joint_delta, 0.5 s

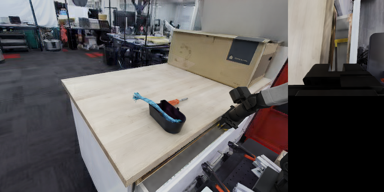R joints -24 87 38 -10 10 60, 294 -124 -64, 39 -37 -84, -92 -13 -37, 6. Camera 98 558 393, 69 -55 -48, -59 -80 8

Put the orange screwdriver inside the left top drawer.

R499499501499499499515
